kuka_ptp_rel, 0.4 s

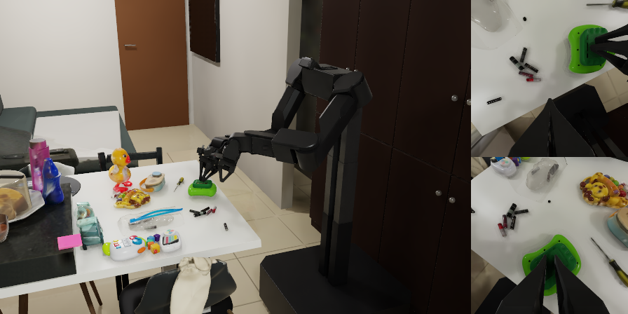R joints -28 1 22 -76 -14 8 58, 556 -30 75, 59 36 -72, 50 -87 -1, 14. L joints 60 -29 -76 89 65 28 -69, 512 104 118, 27 -15 -95, -48 -88 0, 0. Camera 1034 1684 820, -32 -88 -34, -94 34 0

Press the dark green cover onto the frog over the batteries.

R: PTP_REL {A1 -0.23, A2 -0.10, A3 -0.16, A4 -0.03, A5 0.00, A6 0.08, A7 0.23}
R: GRIP(14.2)
